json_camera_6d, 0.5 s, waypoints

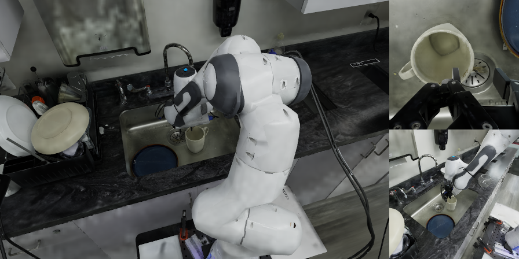R -41 -2 1138, -2 58 81, -98 16 -14, 47. Camera 868, 0 -65 -76
{"arm": {"position": [-0.041, -0.002, 1.138], "rotation": [0.210, 0.799, -0.564, -0.977, 0.157, -0.142], "gripper": 0.047}}

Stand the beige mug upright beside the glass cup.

{"arm": {"position": [-0.040, 0.037, 1.174], "rotation": [0.201, 0.789, -0.581, -0.979, 0.152, -0.133], "gripper": 0.047}}
